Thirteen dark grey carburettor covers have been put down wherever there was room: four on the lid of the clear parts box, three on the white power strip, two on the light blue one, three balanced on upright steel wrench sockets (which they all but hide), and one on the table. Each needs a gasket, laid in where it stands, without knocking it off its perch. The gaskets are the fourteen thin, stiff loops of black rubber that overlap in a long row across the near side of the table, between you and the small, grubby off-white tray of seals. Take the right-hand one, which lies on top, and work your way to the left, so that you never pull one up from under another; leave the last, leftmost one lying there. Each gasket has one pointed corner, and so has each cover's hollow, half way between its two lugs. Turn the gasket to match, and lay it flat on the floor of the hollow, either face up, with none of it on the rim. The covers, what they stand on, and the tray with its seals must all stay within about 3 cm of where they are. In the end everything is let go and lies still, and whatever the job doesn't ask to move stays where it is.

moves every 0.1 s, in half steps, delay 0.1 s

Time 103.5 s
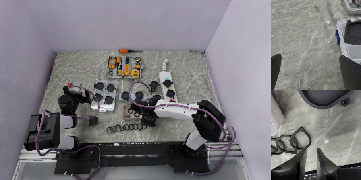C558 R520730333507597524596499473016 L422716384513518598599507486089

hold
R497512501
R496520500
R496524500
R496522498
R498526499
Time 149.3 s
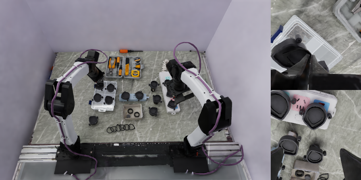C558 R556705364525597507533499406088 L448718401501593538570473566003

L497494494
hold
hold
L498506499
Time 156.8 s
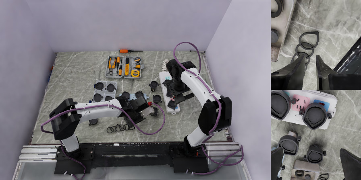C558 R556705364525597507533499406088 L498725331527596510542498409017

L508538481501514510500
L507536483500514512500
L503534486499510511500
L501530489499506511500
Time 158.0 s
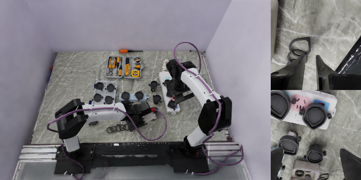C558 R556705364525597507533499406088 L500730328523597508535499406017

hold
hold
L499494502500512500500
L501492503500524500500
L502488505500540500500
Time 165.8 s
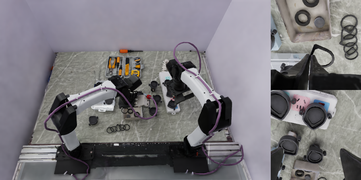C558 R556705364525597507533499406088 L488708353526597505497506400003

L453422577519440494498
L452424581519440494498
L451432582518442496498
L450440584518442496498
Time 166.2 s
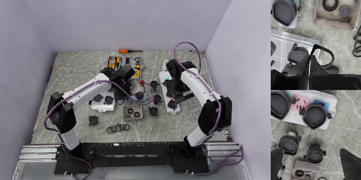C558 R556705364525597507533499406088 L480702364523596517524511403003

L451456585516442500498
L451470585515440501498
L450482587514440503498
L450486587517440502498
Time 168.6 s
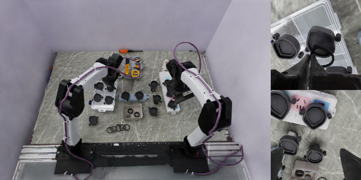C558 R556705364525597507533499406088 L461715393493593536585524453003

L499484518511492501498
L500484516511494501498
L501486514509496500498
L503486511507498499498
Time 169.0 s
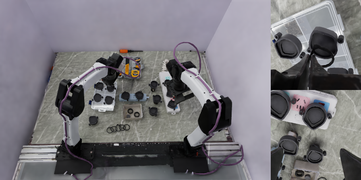C558 R556705364525597507533499406088 L460715394491592538586527456003

L506488510
L506488506
L506490506
L505494503
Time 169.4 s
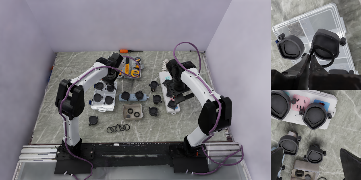C558 R556705364525597507533499406088 L460714395490591539586527457003

L504496500
L503498499
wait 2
L500500500501496498498
L499498502504492497498
L499508502504492497498
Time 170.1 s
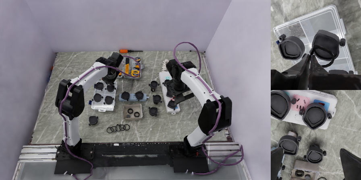C558 R556705364525597507533499406088 L460714395491591540587527458003

L500516500503494499498
L496520498
L494528494
L490534490
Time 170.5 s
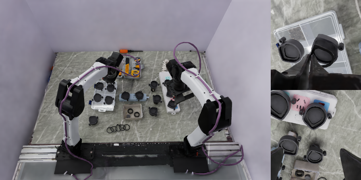C558 R556705364525597507533499406088 L461714397492590543588527461003

L492538486
L492536486
L492532486
L492530486496498503498
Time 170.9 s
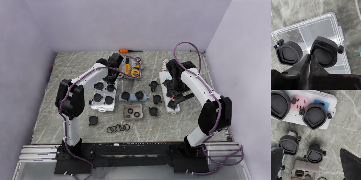C558 R556705364525597507533499406088 L461716397492590543588527461003

L490528485494498503498
L490524485494498503498
L492520486494498503498
L492520486494498503498
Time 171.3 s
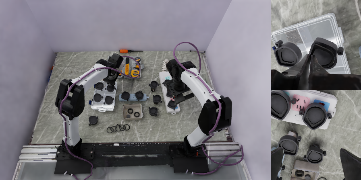C558 R556705364525597507533499406088 L461717397492590543588527461003

L494520485495498504498
L496518486
L498512492
hold
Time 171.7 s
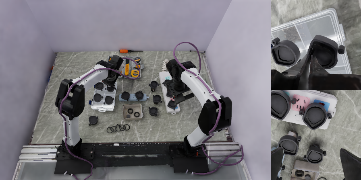C558 R556705364525597507533499406088 L460719395490591540588527461003

hold
hold
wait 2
L500500500500500500514
L500500500500500500510
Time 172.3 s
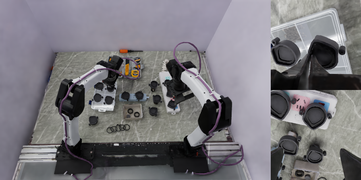C558 R556705364525597507533499406088 L460719395490591541588527462004

L500500500498500499509
hold
hold
hold
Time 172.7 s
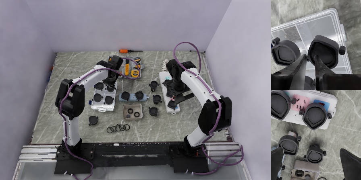C558 R556705364525597507533499406088 L460719395490591541588527462013

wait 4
L503478499
L503454499
L518450476497496496500
L533454452499490493500
L532472442497490494500
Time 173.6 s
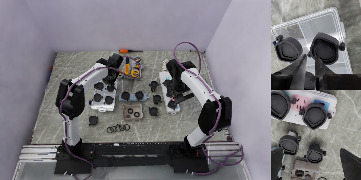C558 R556705364525597507533499406088 L461716394489591539589526463013

L536472426495488493500
L532468420498484492500
L532468408497480489500
L533472402497478489500
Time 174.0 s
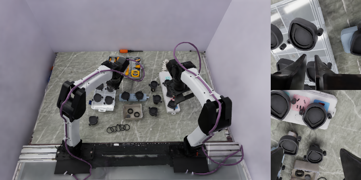C558 R556705364525597507533499406088 L468715384490593536591523466013

L536476401497476489500
L535482403497476489500
L534488405495474488500
L532492404495474488500
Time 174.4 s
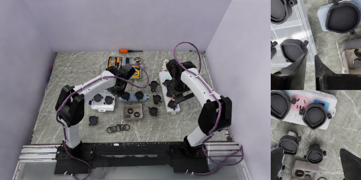C558 R556705364525597507533499406088 L476714370491594533595518473013

L534494405495474488500
L520490429497480489500
L519496431497480489505
L520500429497480489505
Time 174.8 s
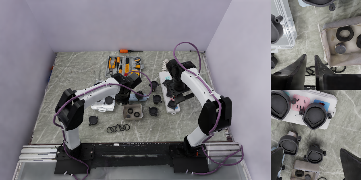C558 R556705364525597507533499406088 L482715359492595530597514481014

L527506417497478489500
L522500435499484490500
L526506435500482488500
L525514438500480487500
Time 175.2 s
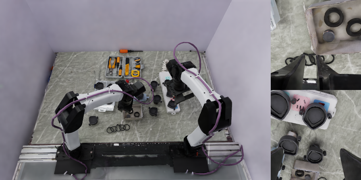C558 R556705364525597507533499406088 L487718348493596527598511487018

L526520435499478486500
L524514447500482487500
L525514459501484485500
L518516471503484486500
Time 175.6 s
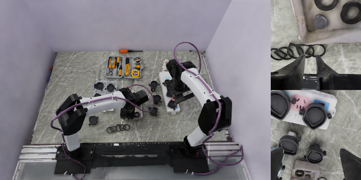C558 R556705364525597507533499406088 L490723339493597525599509494018

L513518475502486488500
L512514477501488489500
L515508481501492489500
L511508483501494489500
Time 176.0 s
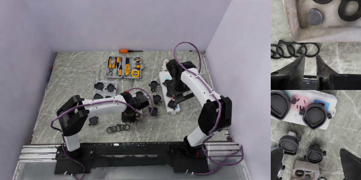C558 R556705364525597507533499406088 L492727337495597524600505500018

L506510485502494492500
L504510484501494494500
L506506485501496494500
L506506485501496494500
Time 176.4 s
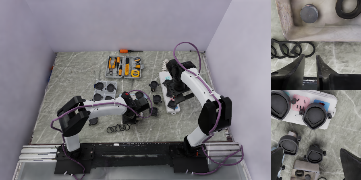C558 R556705364525597507533499406088 L493729335496597524600503503018

L501504489
L498502492
L497498494
L497498494
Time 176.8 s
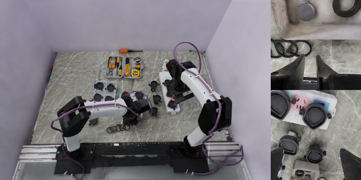C558 R556705364525597507533499406088 L494730334497597525600502505018

L495498493
L494498494
L497494496
L500492500
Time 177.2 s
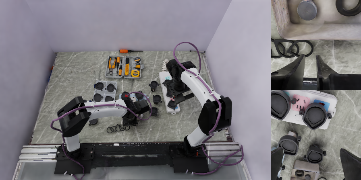C558 R556705364525597507533499406088 L493731333496597524600503505018

L502490501
L502494501
hold
hold
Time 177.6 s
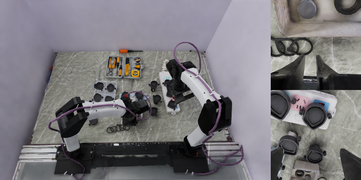C558 R556705364525597507533499406088 L493729333498597525600501505018

hold
L500512500
L500522500
L501528498
L501528498
L504528500
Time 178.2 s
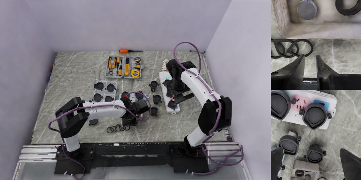C558 R556705364525597507533499406088 L493731333499597525600500504018

L502530501
L500530500
L498528499
L498524499497500505500
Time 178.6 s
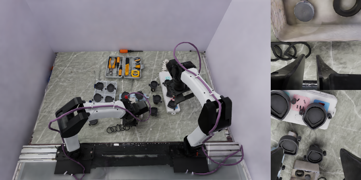C558 R556705364525597507533499406088 L494732333500597526600499504018

L498522499497500505500
L496522498497500505500
L496526498497500505500
L496526498497500505500
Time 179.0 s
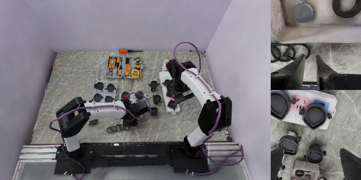C558 R556705364525597507533499406088 L494734333499597525600499504018

L496520498
L498510499
L500506500
L498506499
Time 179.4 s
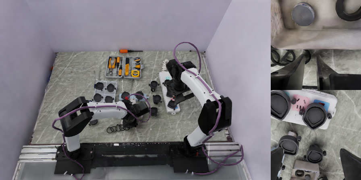C558 R556705364525597507533499406088 L494736333499597525600500504018

L498504499
L497506501
L498504499499500502483
L498504499499500502483
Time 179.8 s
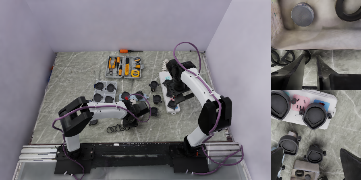C558 R556705364525597507533499406088 L494736333498597525600501504011

L498502499499500502490
hold
hold
hold
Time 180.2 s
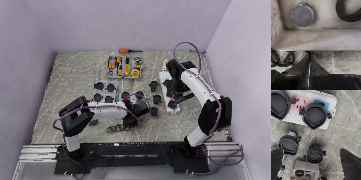C558 R556705364525597507533499406088 L494736333498597525600501504003

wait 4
L500486500
L502472501
L500440504500500496498
L501406510502500492498
L506372535505502482498
L508344557506502476498
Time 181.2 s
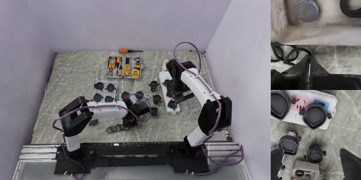C558 R556705364525597507533499406088 L493731333497597523600502504003

L503370554507502479498
L495398563505504482498
L489428562502508488498
L490434577502508488498
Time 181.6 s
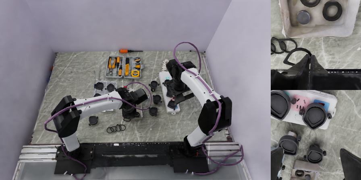C558 R556705364525597507533499406088 L494718341504597524600494505003

L496440596505506482498
L498458599505508482498
L498474597504510484498
L504478573505510487498
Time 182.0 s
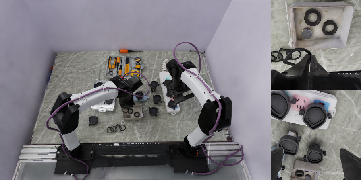C558 R556705364525597507533499406088 L491713355509597523599489507003

L512480579509510484498
L517480586511510481498
L515484597511510479498
L513484589513506480498
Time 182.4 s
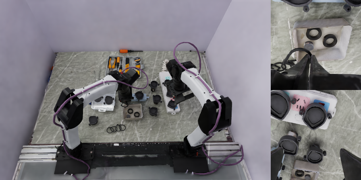C558 R556705364525597507533499406088 L491715364513597521599486505003

L514486576512508482498
L517484564514508483498
L520484563514508483498
L514486562514506483498
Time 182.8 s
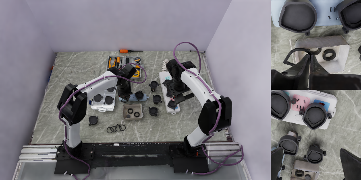C558 R556705364525597507533499406088 L491719371516596521598483504003

L512482557513504484498
L514478553515504485498
L516474550515504485498
L514474549515504485498
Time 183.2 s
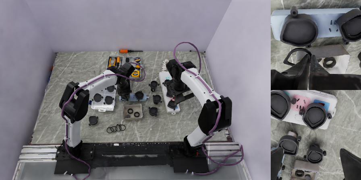C558 R556705364525597507533499406088 L490721375518596521598481504003

L514474549515504485498
L512474550514504487498
L513472543514504487498
L513468539514504487498
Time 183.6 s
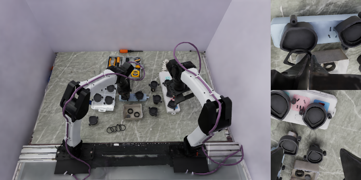C558 R556705364525597507533499406088 L490723377520596521598479503003

L511466534513502489498
L512466532515502490498
L511466531515502490498
L511466531515502490498
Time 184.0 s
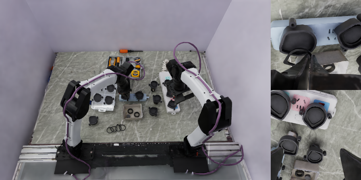C558 R556705364525597507533499406088 L491723378521596521598478503003

L510468528512502491498
L508470523511500492498
L505476512507500495498
L504486502
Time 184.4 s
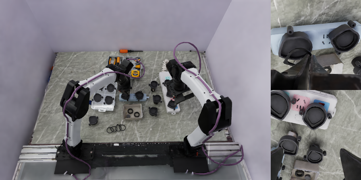C558 R556705364525597507533499406088 L492720382524594526597475501003

L501490498
L499490497
L499490497
L499490497
L499494497
